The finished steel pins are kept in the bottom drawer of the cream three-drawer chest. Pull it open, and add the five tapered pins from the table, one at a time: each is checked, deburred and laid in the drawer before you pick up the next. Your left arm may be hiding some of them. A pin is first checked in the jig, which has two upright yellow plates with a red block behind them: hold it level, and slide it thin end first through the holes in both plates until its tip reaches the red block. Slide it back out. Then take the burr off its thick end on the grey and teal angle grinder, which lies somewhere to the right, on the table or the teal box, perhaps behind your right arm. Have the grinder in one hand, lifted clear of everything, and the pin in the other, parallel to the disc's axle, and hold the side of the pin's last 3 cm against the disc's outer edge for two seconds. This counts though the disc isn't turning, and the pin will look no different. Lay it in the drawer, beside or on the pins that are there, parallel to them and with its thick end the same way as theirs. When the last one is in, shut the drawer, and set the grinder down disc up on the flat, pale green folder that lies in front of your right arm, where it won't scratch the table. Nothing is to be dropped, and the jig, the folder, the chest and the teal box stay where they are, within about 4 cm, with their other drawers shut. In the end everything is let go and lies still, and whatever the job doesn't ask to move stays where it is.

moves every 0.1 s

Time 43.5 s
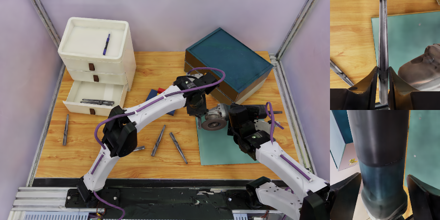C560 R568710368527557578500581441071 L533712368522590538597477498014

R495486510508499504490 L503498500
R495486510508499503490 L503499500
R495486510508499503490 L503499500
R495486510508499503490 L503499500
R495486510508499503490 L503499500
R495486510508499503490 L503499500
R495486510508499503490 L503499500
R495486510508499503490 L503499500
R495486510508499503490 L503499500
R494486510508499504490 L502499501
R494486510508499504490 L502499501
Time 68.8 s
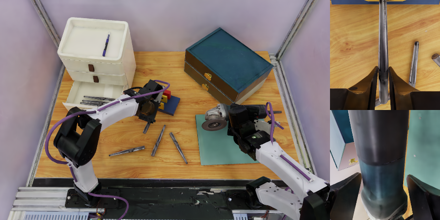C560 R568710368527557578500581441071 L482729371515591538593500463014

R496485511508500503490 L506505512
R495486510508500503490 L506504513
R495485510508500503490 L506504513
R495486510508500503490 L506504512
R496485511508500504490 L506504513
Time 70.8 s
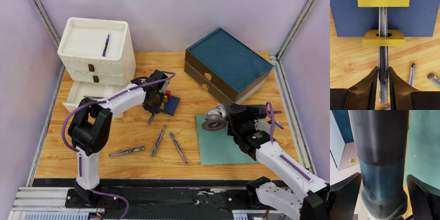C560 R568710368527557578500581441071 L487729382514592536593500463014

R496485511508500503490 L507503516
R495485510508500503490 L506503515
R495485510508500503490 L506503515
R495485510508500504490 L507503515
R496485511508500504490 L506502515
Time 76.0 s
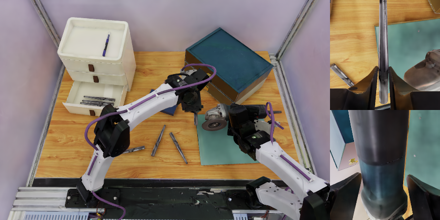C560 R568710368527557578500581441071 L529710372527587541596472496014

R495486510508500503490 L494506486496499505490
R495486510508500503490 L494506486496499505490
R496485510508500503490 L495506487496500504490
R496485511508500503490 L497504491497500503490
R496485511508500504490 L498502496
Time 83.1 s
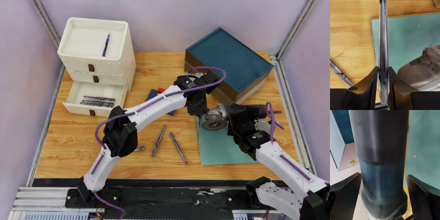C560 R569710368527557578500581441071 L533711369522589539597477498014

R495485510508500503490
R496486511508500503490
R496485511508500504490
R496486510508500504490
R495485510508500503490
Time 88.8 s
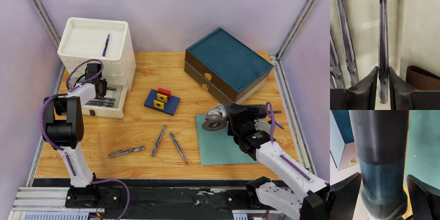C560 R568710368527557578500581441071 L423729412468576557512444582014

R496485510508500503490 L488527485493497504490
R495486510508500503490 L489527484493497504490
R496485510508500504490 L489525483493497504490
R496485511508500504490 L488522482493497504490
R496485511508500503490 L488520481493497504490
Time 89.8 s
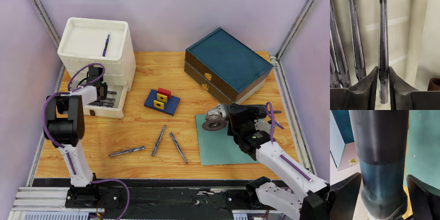C560 R568710368527557578500581441071 L422735411466576555512446583014

R495486510508500503490 L494507491496498502490
R495486510508500503490 L497503495
R495485510508500503490 L499501497
R496485511508500504490
R496486510508500503490
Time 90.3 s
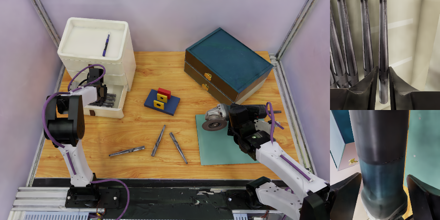C560 R568710368527557578500581441071 L421737408464578551512449585014

R496485511508500503490
R495485510508500504490
R496485510508500504490
R496485510508500503490
R495486510508500503490
R495486510508500503490
R496485510508500504490
R496485511508500504490
R496486510508500503490
R495486510508500503490
R495486510508500503490 L500499501500501499514
R496485511508500503490 L500499501500501499508
R496485511508500504490 L501499501500501499507
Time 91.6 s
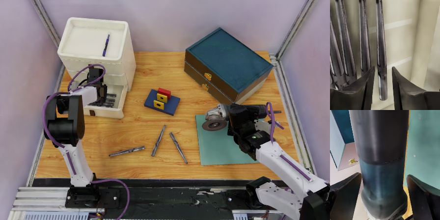C560 R568710368527557578500581441071 L421737409464577552512448585023

R496485511508500504490
R496486510508500503490
R495485510508500503490
R495485510508500504490
R496485511508500503490 L500489497
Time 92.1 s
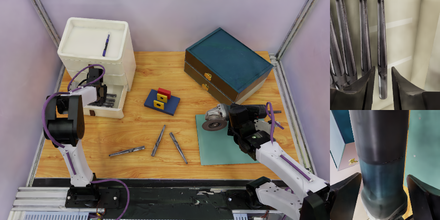C560 R568710368527557578500581441071 L421737409465578552511449585022

R496485511508500503490 L500479494
R495486510508500504490 L499459487
R495485510508500504490 L498440482
R496485510508500503490 L502436478501505502500
R496485510508500503490 L506442476501509504500
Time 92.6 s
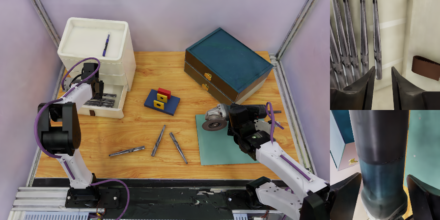C560 R568710368527557578500581441071 L421722404465578553513448585022

R496485510508500504490 L515465471497517506500
R496486510508500504490 L521483469493522508500
R496486510508500503490 L526495467491526509500
R495486510508500503490 L531501464490529510500
R495486510508500503490 L532501464491530510500
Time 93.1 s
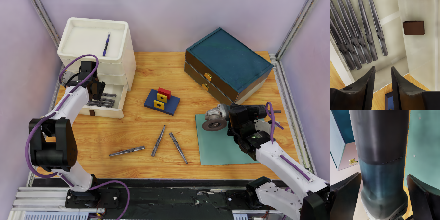C560 R568710368527557578500581441071 L427712395473577557537454580022

R496485510508500504490 L531498465492530510500
R496486510508500503490 L531497466493530510500
R496486510508500503490 L531498467493530510500
R495485510508500504490 L532502466493530510500
R496486511508500504490 L533505466492530510500
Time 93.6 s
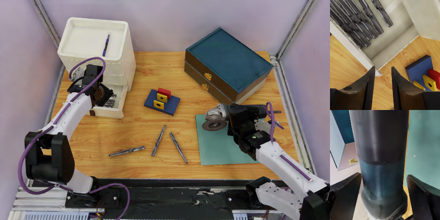C560 R568710368527557578500581441071 L436709386483578560565463567022

R496486510508500503490 L535509465492529510516
R495486510508500503490 L537511465492529510516
R495485510508500503490 L539515465493529510512
R496486511508500504490 L539518465493528510500
R496486511508500503490 L527515474495521507500
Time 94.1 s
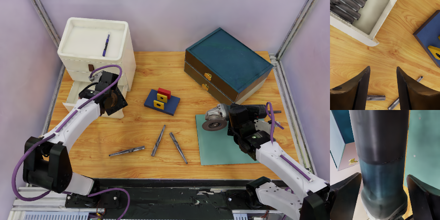C560 R568710368527557578500581441071 L452711375497582557589476539037

R496486510508500503490 L527517476495519507500
R495485510508500504490 L528518476496519507500
R496485510508500504490 L527517477496518506500
R496486511508500503490 L530521476496519507500
R495485510508500503490 L529522478496518507500
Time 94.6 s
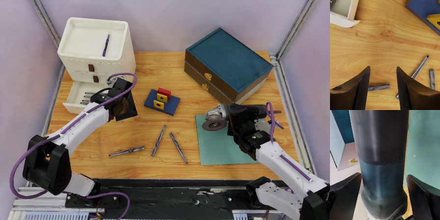C560 R568710368527557578500581441071 L462714368504584554597483519037

R495485510508500503490 L528523479496517507500
R496485511508500504490 L531527478495518508500
R496486511508500504490 L531529478495518508500
R496485510508500503490 L528528481496517508500
R495485510508500504490 L530527480497518508500
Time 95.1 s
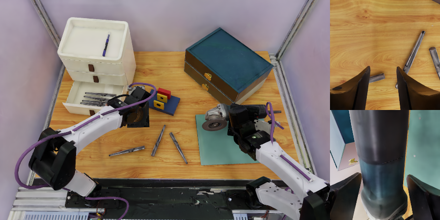C560 R568710368527557578500581441071 L475721361510588547600491496037

R495485510508500504490 L529525482498517507500
R496486510508500503490 L529523483498516507500
R495485510508500503490 L520518489499511505500
R495485510508500503490 L516514493500509504500
R496486510508500504490 L516510496501508503500
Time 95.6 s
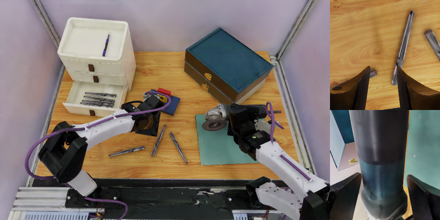C560 R568710368527557578500581441071 L482727355511591541598497480037

R496486511508500504490 L518510496501508503500
R496486511508500503490 L518509496501508502500
R495486510508500503490 L517506499501507501500
R495485510508500503490 L516503501502506500500
R496485511508500504490 L517503501502506500500
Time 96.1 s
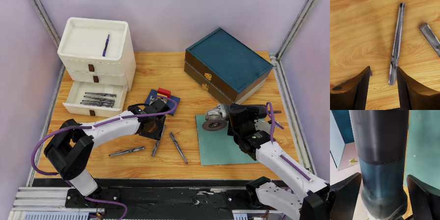C560 R568710368527557578500581441071 L486730352511592538596499473037

R496485511508500504490 L517504499502506500500
R496486510508500503490 L516504498501506501500
R495486510508500503490 L514503500501504500500
R495485510508500503490 L512502501502503500500
R496485511508500504490 L508501501
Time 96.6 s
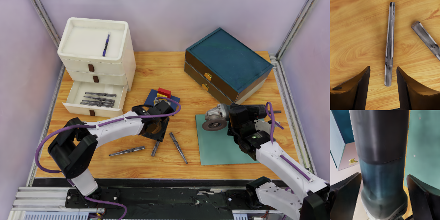C560 R568710368527557578500581441071 L489731351512592537595500468037

R496485511508500504490 L507501501
R496485511508500503490 L507501502
R495485510508500503490 L507501502
R495485510508500503490 L506501502
R495485510508500504490 L505501503
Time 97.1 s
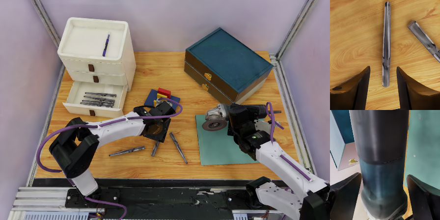C560 R568710368527557578500581441071 L490731351513592538594500467037

R496485511508500504490 L502499503
R496486510508500503490 L501499503
R495485510508500504490
R495485510508500503490
R496486511508500504490
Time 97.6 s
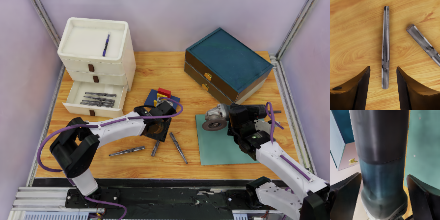C560 R568710368527557578500581441071 L491731352513591539594501467037

R496485511508500504490
R496485510508500503490
R495485510508500503490 L499505497
R495486510508500503490 L500510495
R496486510508500503490 L499517493499500500500
R496486511508500503490 L498523491
R496486510508500503490 L494526490497500502500
R495485510508500503490 L493523490497500502500
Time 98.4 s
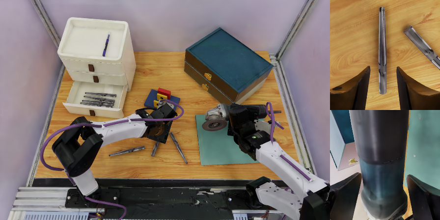C560 R568710368527557578500581441071 L492734352514591539594500466037

R495485510508500504490 L494519492
R496486511508500504490 L495517493
R496486511508500504490 L495518492
R496485510508500503490 L494520492497499501500
R495485510508500503490 L493520491497499502500
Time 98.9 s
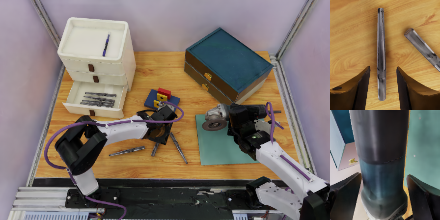C560 R568710368527557578500581441071 L492738352514591540594500466037

R495485510508500504490 L493518491497499501500
R496486511508500503490 L493515492
R496485511508500503490 L493512491
R495486510508500503490 L493510492
R495486510508500504490 L492510491497500502500
